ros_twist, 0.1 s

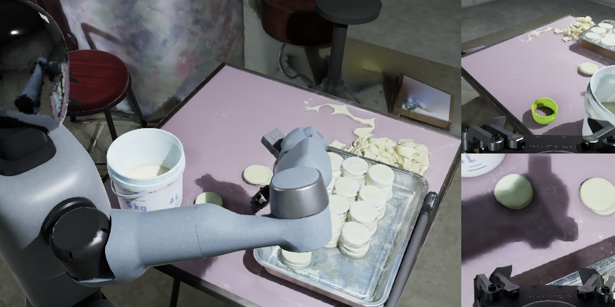R 518 -80 100, 3 39 -92, 100 2 4, 85. L 302 441 248, 75 -33 -57, -40 -92 0, 103. Camera -224 -858 1243, 46 58 -67, 78 -63 0

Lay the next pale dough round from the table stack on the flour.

right_twist: {linear: {x: -0.147, y: 0.385, z: -0.150}, angular: {x: 0.05, y: 0.15, z: 1.19}}
right_gripper: {position: 0.085}
left_twist: {linear: {x: 0.000, y: 0.000, z: 0.000}, angular: {x: 0.00, y: 0.00, z: 0.00}}
left_gripper: {position: 0.103}
